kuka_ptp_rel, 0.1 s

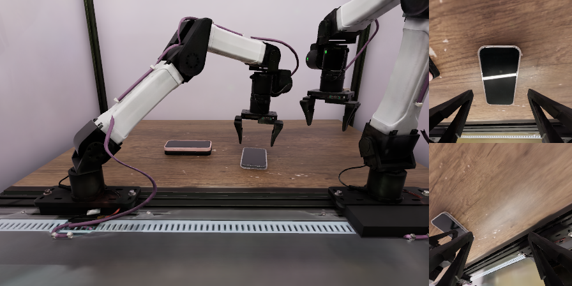R joints 11 80 60 -71 0 51, 217 -262 125, -1 0 -100, -65 -76 1, 88. L joints -55 142 130 -80 1 -46, 269 -80 58, -2 4 -100, -15 -99 -4, 87. Camera -477 36 303, 95 1 -32, 1 -100 0

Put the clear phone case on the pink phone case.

R: PTP_REL {A1 0.09, A2 0.00, A3 -0.04, A4 -0.10, A5 0.12, A6 -0.28}
R: GRIP(88.4)
L: PTP_REL {A1 -0.02, A2 -0.10, A3 -0.69, A4 0.59, A5 0.00, A6 -0.02}
L: GRIP(88.4)
